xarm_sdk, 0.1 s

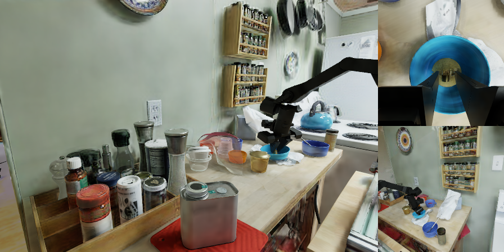R 389 -32 43, 22 -11 -97, -35 -94 2, 26. Camera 41 759 316, 74 -64 -21, -65 -76 -1
arm.set_servo_cartesian([388.5, -32.0, 43.1, 178.7, -14.3, -20.2])
arm.set_gripper_position(257)

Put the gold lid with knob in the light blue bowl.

arm.set_servo_cartesian([387.9, -32.0, 63.2, 178.7, -14.3, -20.2])
arm.set_gripper_position(277)
